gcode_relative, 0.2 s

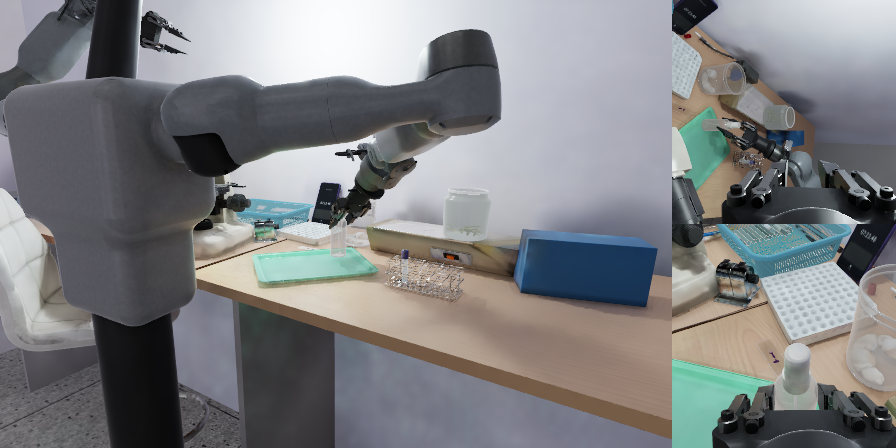R 493 -149 86, 34 64 -69, 88 -48 -1, 40. L 369 231 541, 32 -86 -41, 8 -40 91, 32. Camera -453 -680 336, 85 48 -22, 49 -87 0

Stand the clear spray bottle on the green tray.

T1 G91 G1 X0.5 Y0.3 Z-1.0 A-0.3 B0.0 C0.0 S57.7
T2 G91 G1 X0.0 Y0.0 Z0.0 A0.0 B0.0 C0.0 S32.0
